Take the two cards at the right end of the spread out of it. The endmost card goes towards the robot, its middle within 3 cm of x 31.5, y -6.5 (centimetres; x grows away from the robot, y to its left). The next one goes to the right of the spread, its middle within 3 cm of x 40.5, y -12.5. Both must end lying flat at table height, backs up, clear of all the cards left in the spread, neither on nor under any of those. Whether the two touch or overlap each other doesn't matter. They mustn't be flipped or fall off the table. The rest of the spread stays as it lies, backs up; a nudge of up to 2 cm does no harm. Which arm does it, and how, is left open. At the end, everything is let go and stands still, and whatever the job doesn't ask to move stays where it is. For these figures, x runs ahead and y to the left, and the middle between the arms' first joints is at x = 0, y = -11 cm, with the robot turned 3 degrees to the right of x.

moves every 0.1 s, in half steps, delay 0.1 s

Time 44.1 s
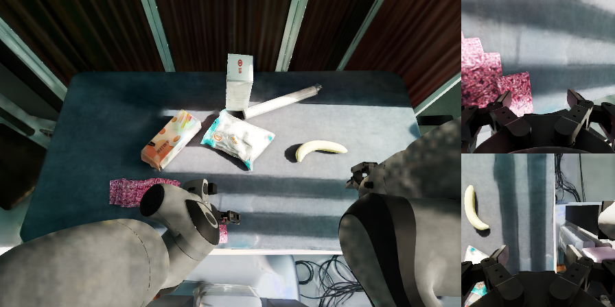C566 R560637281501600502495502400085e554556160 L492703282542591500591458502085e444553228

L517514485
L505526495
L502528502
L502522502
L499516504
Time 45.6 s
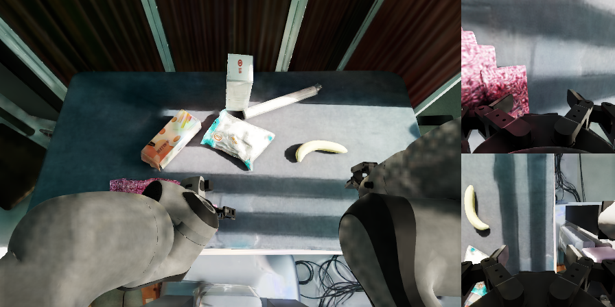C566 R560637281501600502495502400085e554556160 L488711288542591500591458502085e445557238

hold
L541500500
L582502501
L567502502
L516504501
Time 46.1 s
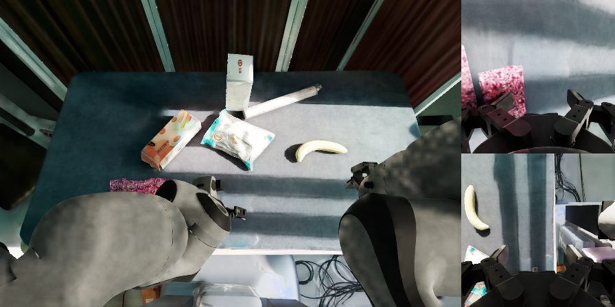C566 R560637281501600502495502400085e554556160 L498711288542591500591458502085e447558239

L483502503
L491498502
L502498498
hold
hold
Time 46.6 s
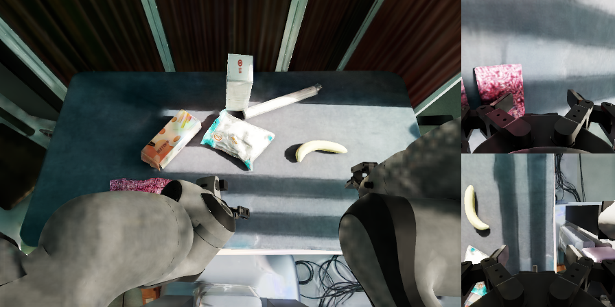C566 R560637281501600502495502400085e554556160 L498711288542591500591458502085e448559240

hold
L497500483
L497500467
L494498442
L494496431
L494498440
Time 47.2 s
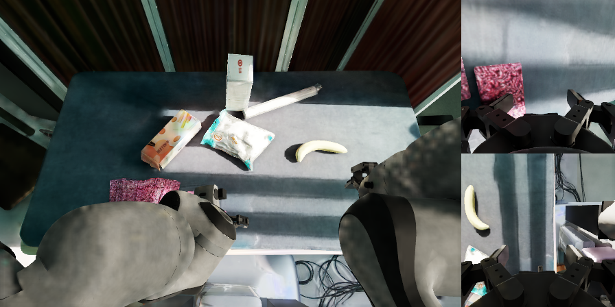C566 R560637281501600502495502400085e554556160 L497711280542591500591458502085e448558237

L495498454
L500500482
L499500494
hold
hold
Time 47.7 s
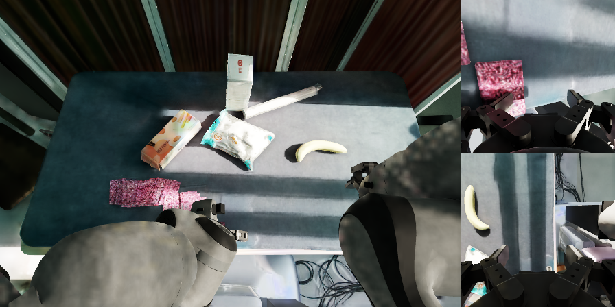C566 R560637281501600502495502400085e554556160 L496711272542591500591458502085e448555232

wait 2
L502484502
L500470502
L495458505502500500500
L489460506
L479476524
L468488538498498498500
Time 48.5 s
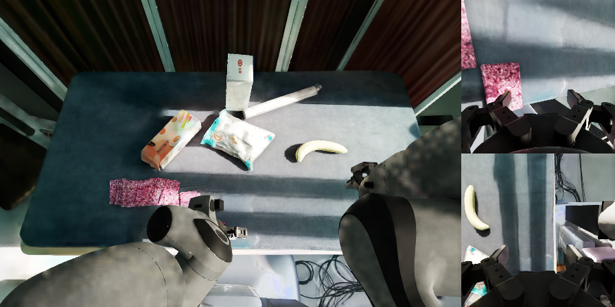C566 R560637281501600502495502400085e554556160 L495703274542591502591458501085e446552225

L451498561
L444500572
L448502573
L454502566
L468500546
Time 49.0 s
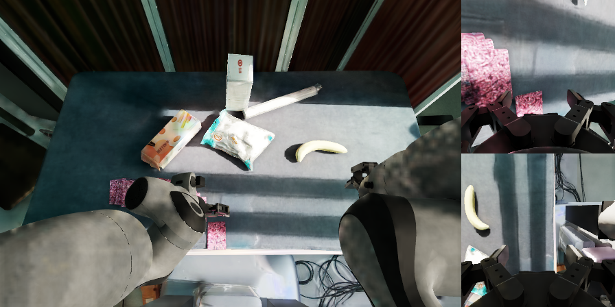C566 R560637281501600502495502400085e554556160 L481703292543590502590457503085e441553229

L477498534
L491500512
hold
hold
hold
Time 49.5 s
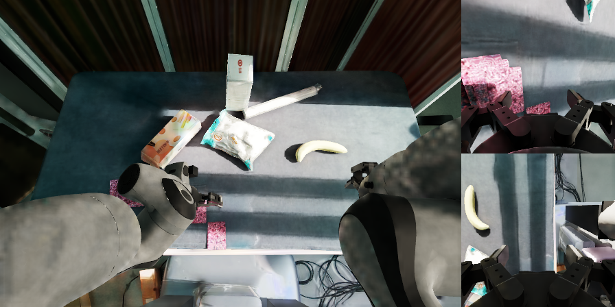C566 R560637281501600502495502400085e554556160 L478703296543590502590457503085e439554232

hold
L500510498
L500522498500498502500
L500528500
L502524500
L502516502
L500516502
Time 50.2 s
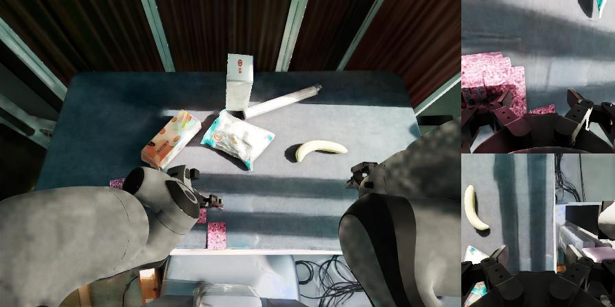C566 R560637281501600502495502400085e554556160 L478707296542591501591458504085e440556237

L496518509
L491518514
L490510516
L493504513
L569502514
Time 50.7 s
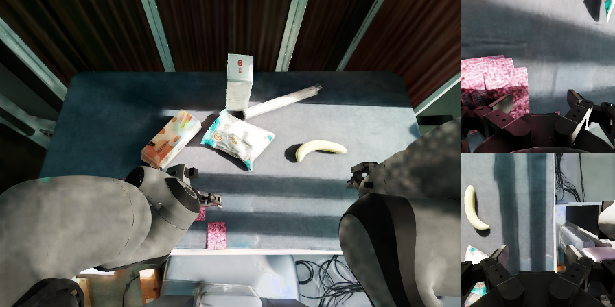C566 R560637281501600502495502400085e554556160 L477711298542591502591458504085e441558241

L643504519
L618504514
L532506505
L466502505
L487498503
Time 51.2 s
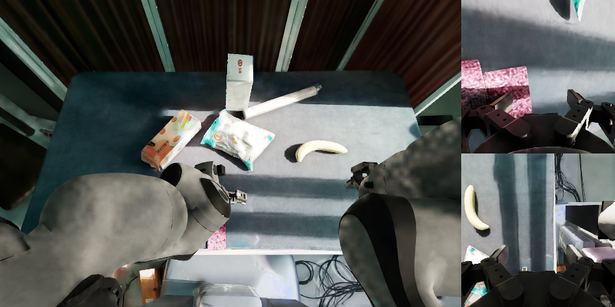C566 R560637281501600502495502400085e554556160 L495711301542591502591458504085e447561244

L509498498
L503500496
hold
hold
hold
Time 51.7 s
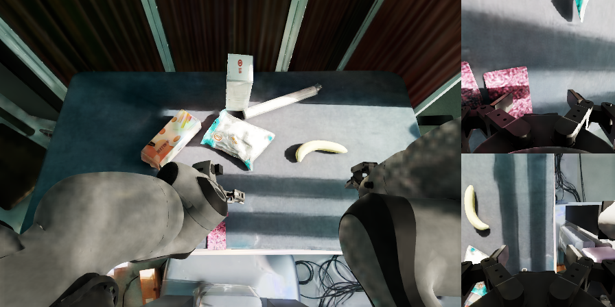C566 R560637281501600502495502400085e554556160 L495711301542591502591458504085e446561244

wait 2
L512500502
L524500505
L542500507
L549504508
L543504509
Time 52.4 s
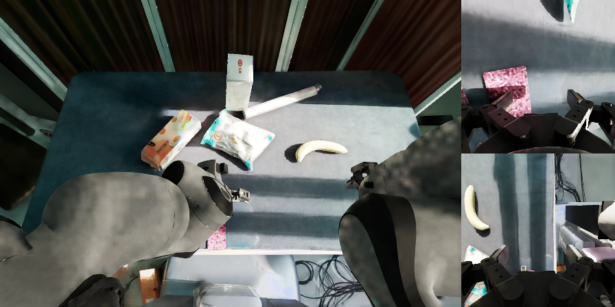C566 R560637281501600502495502400085e554556160 L500710301542591502591458503085e447562245

L533504509
L515502505
L505502503
hold
hold
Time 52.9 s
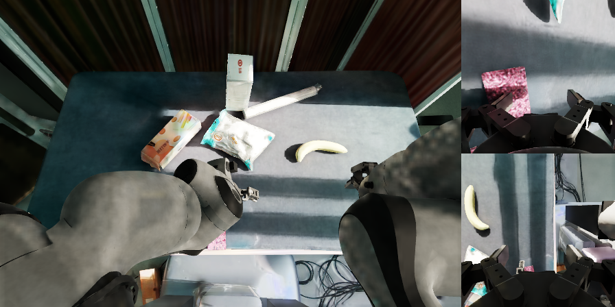C566 R560637281501600502495502400085e554556160 L505711302542591502591458503085e450563246

hold
hold
L500486502498498500500
L500468502
L487458501498496500500
L476460497
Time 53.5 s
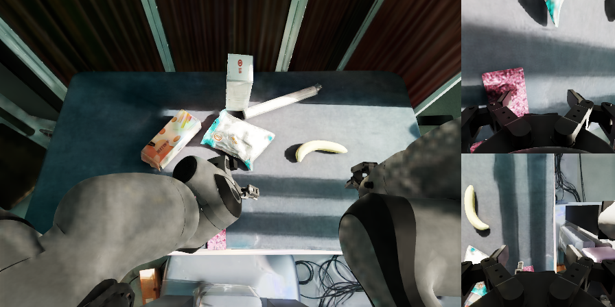C566 R560637281501600502495502400085e554556160 L505707303542591502590458505085e449561244

L448480495500496502500
L431492498500494500500
L413498498500492500500
L410496500500492498500
L433494500500494498500
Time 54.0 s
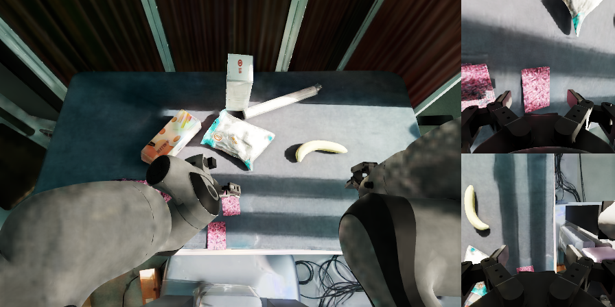C566 R560637281501600502495502400085e554556160 L486704304541591504590459512085e444557238

L453496499
L484498499
L496496497
L503496496
L500496498
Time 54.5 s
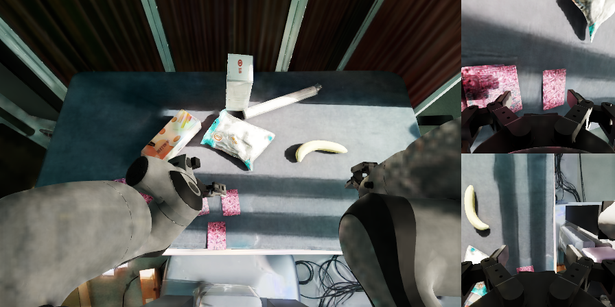C566 R560637281501600502495502400085e554556160 L480704304541591505590458513085e441556236

hold
L502496498
hold
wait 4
L500512500
L500524500
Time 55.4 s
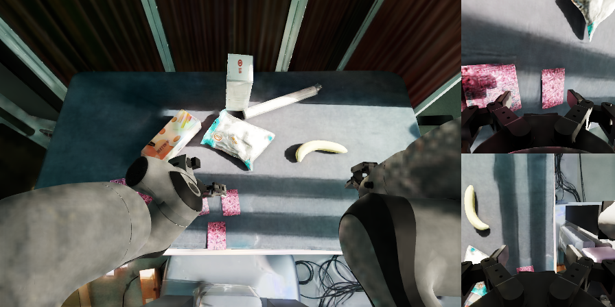C566 R560637281501600502495502400085e554556160 L480703303542591505590458512085e441556236

L500528502
L501524504
L501518504
L500522502
L493518496
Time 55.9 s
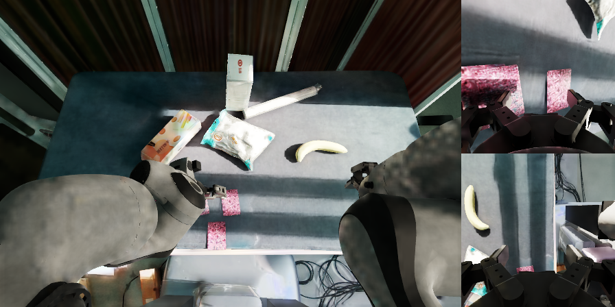C566 R560637281501600502495502400085e554556160 L480709303542591505590458513085e442558240

L486516489
L481508482
L480504479
L488500487
L497500495
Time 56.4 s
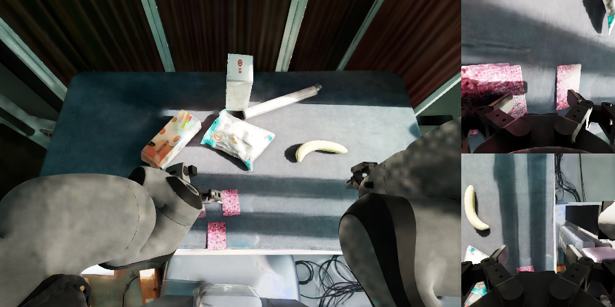C566 R560637281501600502495502400085e554556160 L477711300542591505590458513085e441558241

hold
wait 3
L500488500
L500474500
L501454496
L500446490
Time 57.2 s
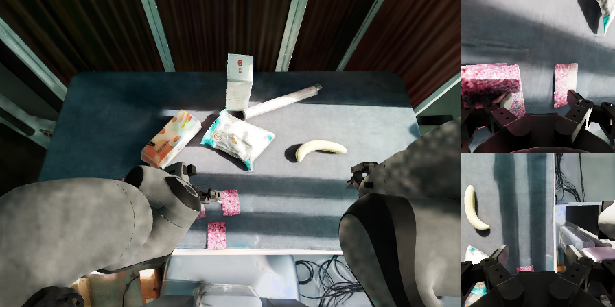C566 R560637281501600502495502400085e554556160 L477707300542591505590458512085e440556237

L507436477
L513428466
L520414455
L518408451
L516416454
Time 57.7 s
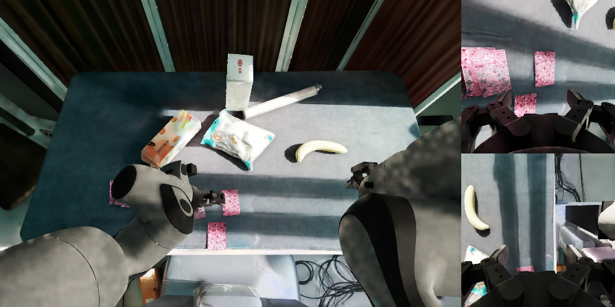C566 R560637281501600502495502400085e554556160 L481689293542591505590458512085e439549215

L512430462
L510454473
L508468481
L502486490
L499496496
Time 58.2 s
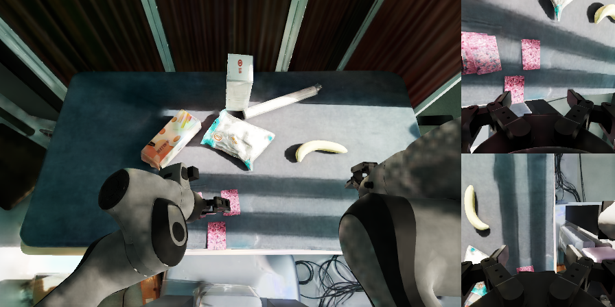C566 R560637281501600502495502400085e554556160 L484675286542591505590458512085e436547194

hold
hold
hold
hold
hold
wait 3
